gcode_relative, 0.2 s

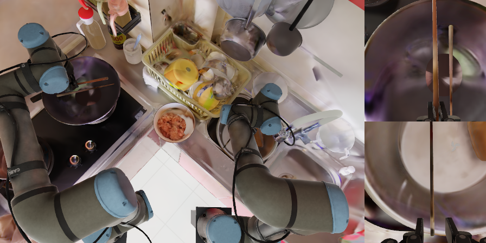R 419 -333 51, -28 22 -93, -61 -79 0, 29. L 528 355 284, -1 0 -100, 97 26 -1, 7. Camera 103 -34 1216, 30 -4 -95, 2 -100 4

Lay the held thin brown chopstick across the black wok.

T1 G91 G1 X-1.5 Y1.6 Z-4.3 A0.0 B0.0 C0.0 S29.7
T2 G91 G1 X-0.2 Y0.3 Z-8.5 A0.0 B0.0 C0.0 S0.1
